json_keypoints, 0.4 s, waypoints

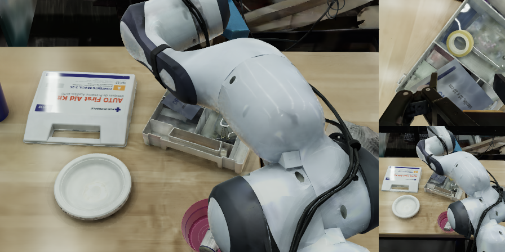R 703 -106 96, -3 -19 -98, -99 11 1, 72. Camera -16 208 900, 60 -23 -77, -37 -93 -1
{"arm": {"points": [707.0, -82.9, 213.3, 749.4, -110.7, 95.1, 657.5, -100.7, 95.9]}}

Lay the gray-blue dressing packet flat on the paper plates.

{"arm": {"points": [716.8, -39.8, 203.2, 762.1, -42.4, 79.7, 670.1, -96.6, 94.1]}}
